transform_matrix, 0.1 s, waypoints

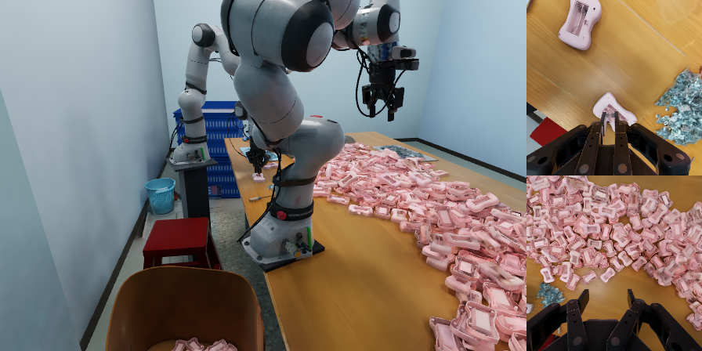R 340 -469 359, 18 0 -98, -2 -100 0, 70. L 164 50 41, 1 1 -100, 39 -92 0, 17. Camera -464 -1113 527, 46 81 -36, 87 -49 0
right matrix: 0.984 -0.018 0.178 0.340 -0.018 -1.000 -0.002 -0.469 0.178 -0.001 -0.984 0.359; gripper: 0.070
left matrix: 0.921 0.390 0.006 0.164 0.390 -0.921 0.005 0.050 0.008 -0.003 -1.000 0.041; gripper: 0.017

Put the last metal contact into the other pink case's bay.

right matrix: 0.985 -0.022 0.173 0.339 -0.022 -1.000 -0.003 -0.469 0.173 -0.001 -0.985 0.359
left matrix: 0.919 0.394 0.008 0.164 0.394 -0.919 0.005 0.050 0.009 -0.001 -1.000 0.036; gripper: 0.000
